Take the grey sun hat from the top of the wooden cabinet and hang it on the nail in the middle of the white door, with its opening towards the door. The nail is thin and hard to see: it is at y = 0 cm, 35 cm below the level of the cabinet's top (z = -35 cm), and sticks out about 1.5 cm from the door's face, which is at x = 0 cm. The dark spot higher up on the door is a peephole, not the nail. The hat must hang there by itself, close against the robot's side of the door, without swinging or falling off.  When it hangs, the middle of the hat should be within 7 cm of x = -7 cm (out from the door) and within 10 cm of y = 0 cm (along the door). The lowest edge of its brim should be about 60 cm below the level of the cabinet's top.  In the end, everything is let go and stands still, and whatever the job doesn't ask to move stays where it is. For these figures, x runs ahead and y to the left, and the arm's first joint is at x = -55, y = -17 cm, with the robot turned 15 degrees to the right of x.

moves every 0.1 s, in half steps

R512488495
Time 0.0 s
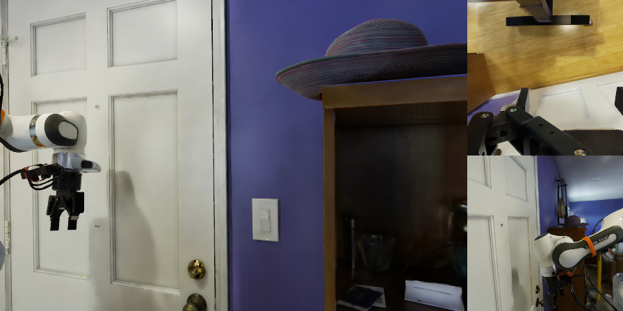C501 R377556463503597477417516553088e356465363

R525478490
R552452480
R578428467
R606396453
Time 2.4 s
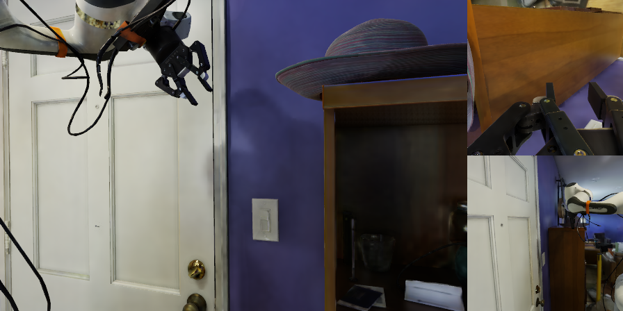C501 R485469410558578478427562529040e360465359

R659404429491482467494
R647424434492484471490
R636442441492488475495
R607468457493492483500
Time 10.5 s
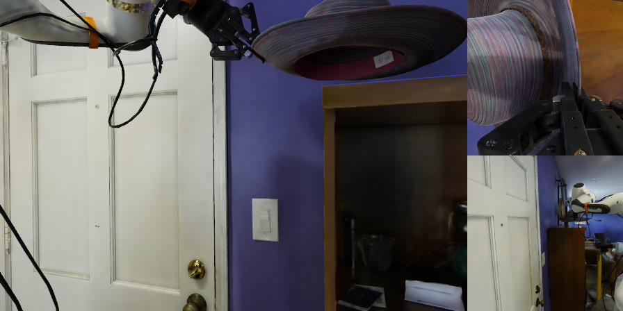C501 R513454398574565483436576515007e367463362

R363490548506502500493
R338500556508504499493
R323516563510506501493
R319530565512510503493
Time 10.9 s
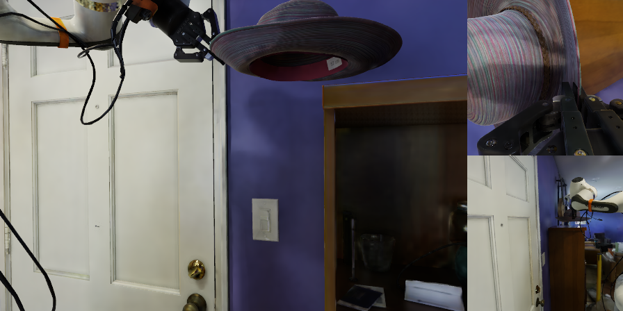C501 R494452407573566483436575517007e360465359

R325546567517514507493
R331558568521518510493
R339570570527520514493
R343576571529524516493
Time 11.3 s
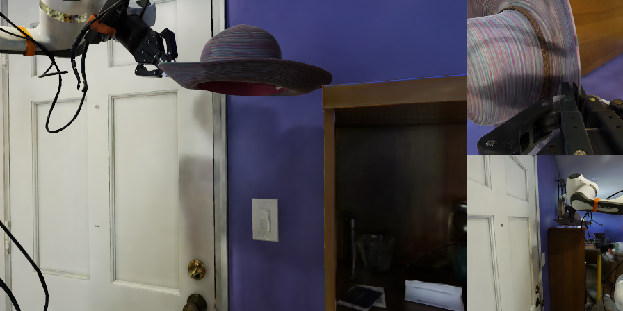C501 R466459421569571483435570530007e350469354

R350580573532526517493
R354582572534528517493
R358584574536530519493
R361586572538532519493
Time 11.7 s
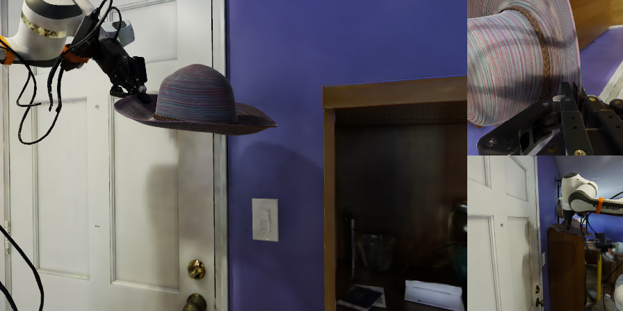C501 R444471434560579487435558549007e345470354

R367588571538534521493
R369588569540536523493
R375590569540538523493
R377590570542538525493
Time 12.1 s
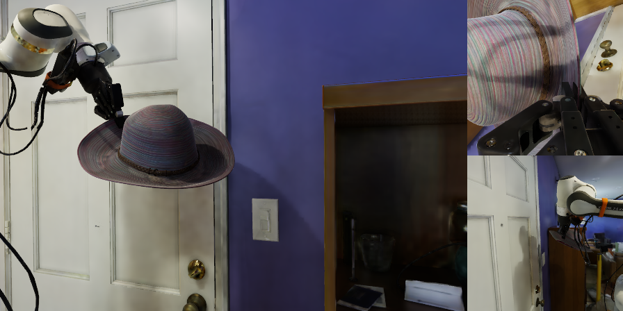C501 R425485446550586493440540569007e342472354

R383590570542540525493
R388588574546540524493
R394588577548540522493
R398588577548540522493
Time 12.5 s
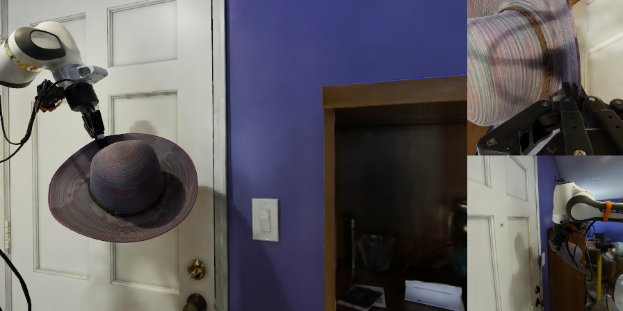C501 R407498459538592503451518585007e339474353

R402588576548542524493
R406586576550542524493
R412586576550544526493
R416584575552544526493
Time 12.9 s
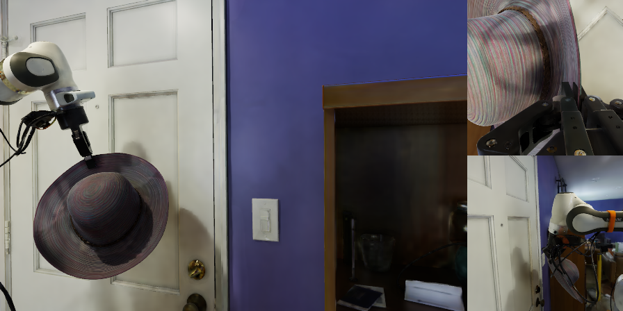C501 R395510471530594515466496594007e336476351

R422582575552546526493
R424580577552546526493
R430578578552546526493
R434578580552546526493
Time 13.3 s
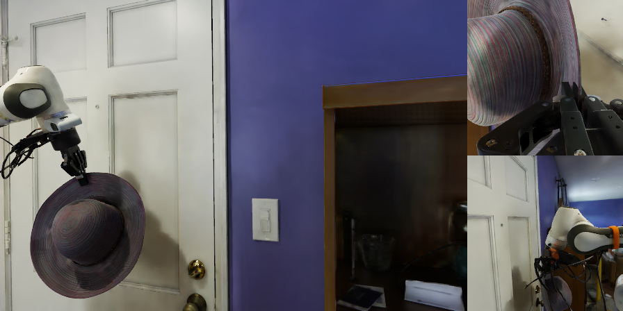C501 R383523484522592532489470595007e331479349

R441576585552546526493
R447574589552546528493
R458568600546542524493
R469564611540538523493
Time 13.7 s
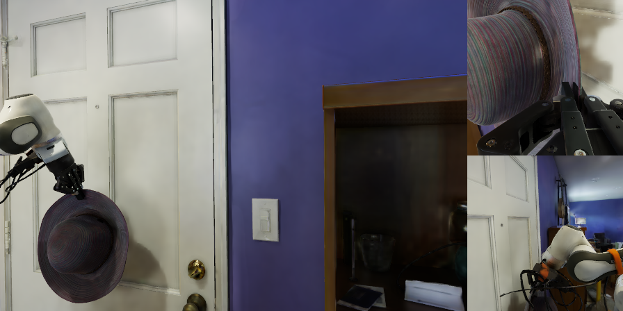C501 R373537499521583551514446583007e328481352

R487548611528526518493
R501532610517516515493
R508514592509508513493
R507498580507504513493
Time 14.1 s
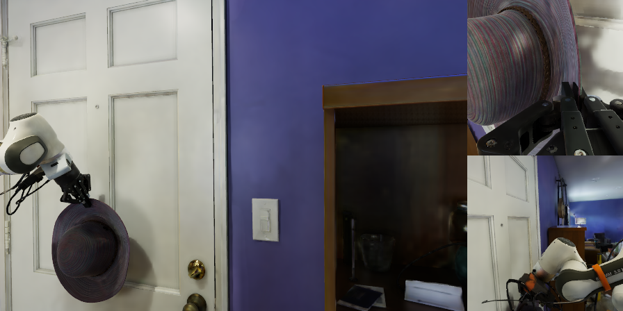C501 R373544510524580555522441578007e327477363

R503488566507504511493
R501484556507502509493
R497490540504502506493
R496498528504502504493
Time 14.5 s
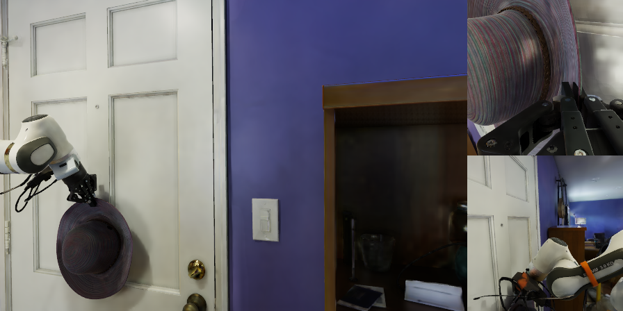C501 R374545517521581555524441577007e331473370

R496504518
R495506514
R497508512506502501493
R501510510506504501493
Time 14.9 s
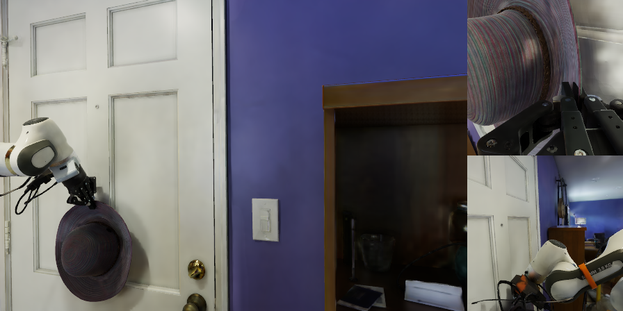C501 R373547518520581555524442578007e331472372

R503512508506504503493
R503512508506504503493
R503512508506504503493
R503512508504504504493
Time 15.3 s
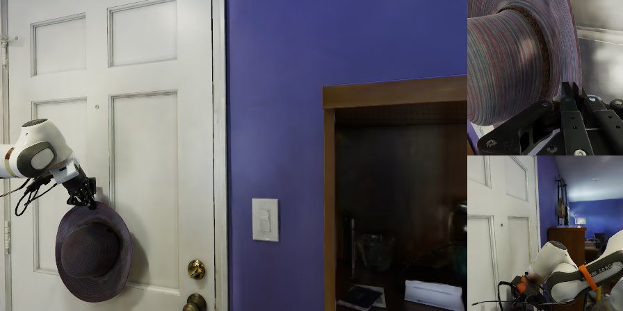C501 R373547518521580556523441577007e332472372

R502512506504504504493
R502512506504504504493
R502512506504504504493
R502512506504504506493
R502512506504504506493
R502512506504504506493
R502506502504504506493
R500500500502504506493
R500500500502504506493
R500500500502504506493
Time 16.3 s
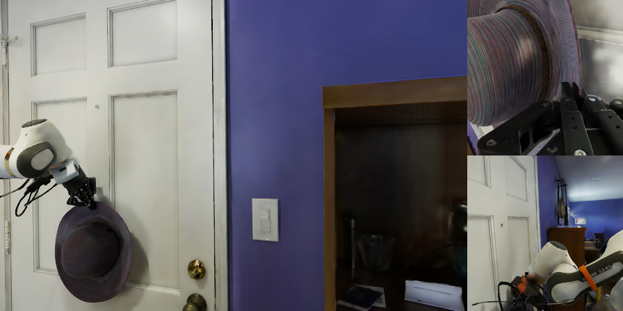C501 R373547518521580556523440577007e331472372

R498502494502504506517
R497502490502504506517
R495492482502504506517
R490478477504504506508
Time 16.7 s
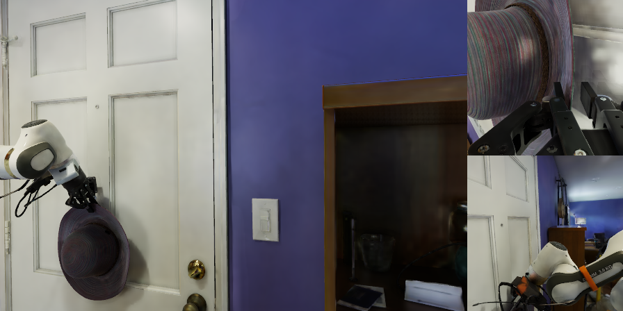C501 R373548518521580556523441577024e331472371

R485454465504504506500
R480436452504504504500
R475416436502504504527
R472402424504504504527
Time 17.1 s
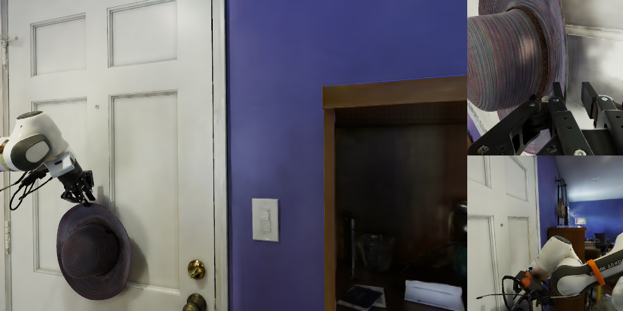C501 R371541513520581556523441577031e330475364

R471404422504506502540
R474410426504506502540
R479432438502506502540
R486448449502504502533
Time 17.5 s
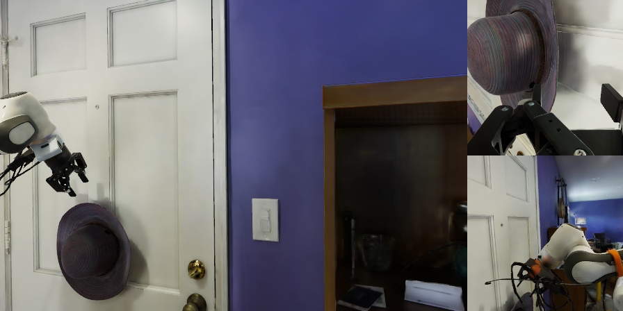C501 R368529505521580557523439576069e325482353

R493468466500504504524
R496482476500504504514
R499492484500504504505
R497496488
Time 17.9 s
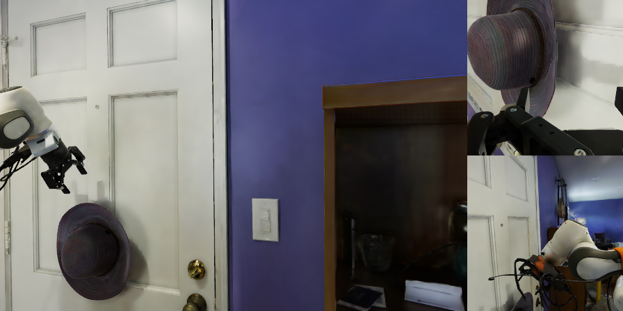C501 R368526503521579557523439576088e324484350

R497496488
R497496488
R497496488
R497496490
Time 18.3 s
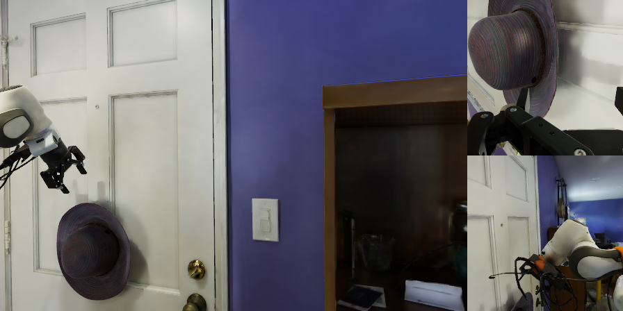C501 R367526502521580557525439575088e324484350

R498498494
hold
hold
hold
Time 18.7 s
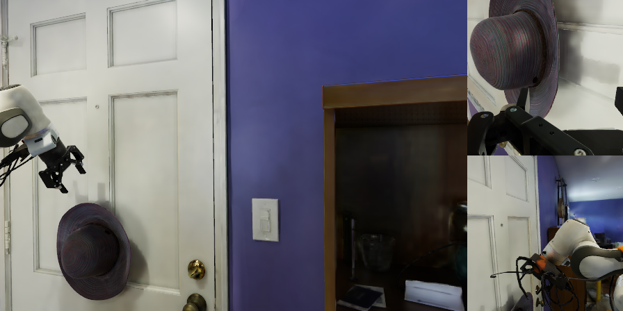C501 R367526501521579557526439575088e324485349

hold
hold
hold
hold
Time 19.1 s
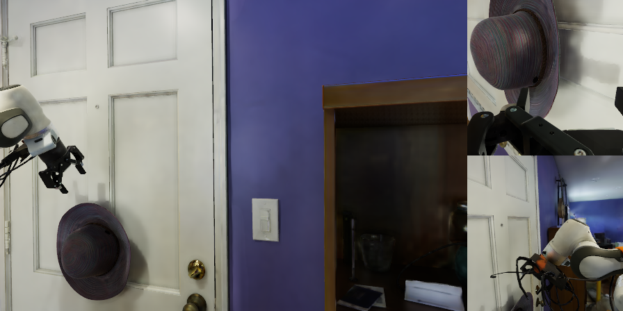C501 R367526501521579557526439575088e324485349

hold
hold
hold
hold
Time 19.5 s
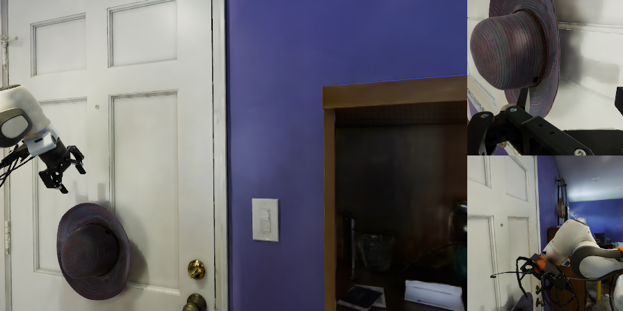C501 R367526501521579557526439575088e324485349

hold
hold
hold
hold
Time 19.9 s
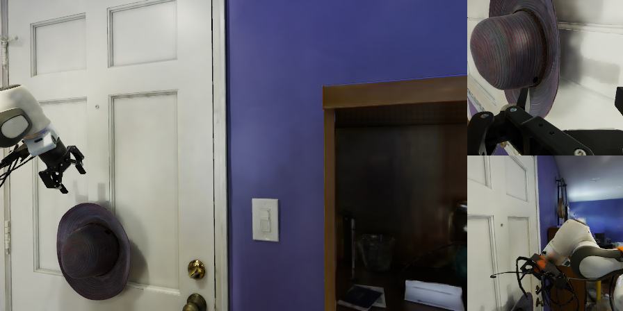C501 R367526501521579557526439575088e324485349

done
